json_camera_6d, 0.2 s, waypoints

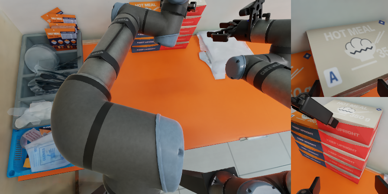R 299 -295 683, -56 -35 75, 76 -57 31, 86. L 146 -403 714, 18 -34 92, 98 16 -13, 87. Camera 770, 9 -38 -92
{"right": {"position": [0.299, -0.295, 0.683], "rotation": [-0.317, -0.745, -0.587, 0.764, -0.568, 0.308], "gripper": 0.086}, "left": {"position": [0.146, -0.403, 0.714], "rotation": [0.106, -0.928, -0.358, 0.978, 0.162, -0.131], "gripper": 0.087}}

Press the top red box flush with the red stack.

{"right": {"position": [0.299, -0.295, 0.683], "rotation": [-0.317, -0.744, -0.588, 0.763, -0.568, 0.308], "gripper": 0.087}, "left": {"position": [0.138, -0.384, 0.691], "rotation": [0.113, -0.925, -0.362, 0.977, 0.170, -0.128], "gripper": 0.088}}
